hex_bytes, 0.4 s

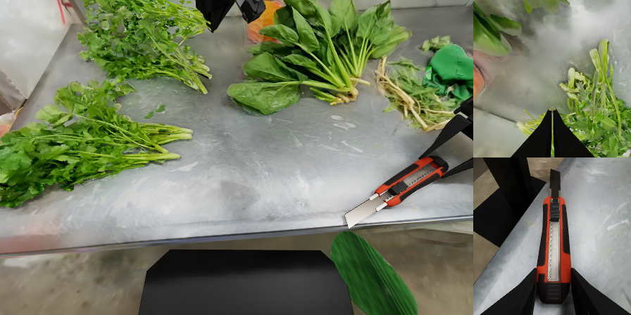R 321 298 161, -65 67 -36, -49 -1 87, 36. L -49 224 429, -14 97 19, -73 3 -68, 1. Base. Camera 318, 0 86 50, 100 0 0

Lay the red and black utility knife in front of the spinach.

7FE8047FF800800800B0185A8369D97D28527FFFD2800800800
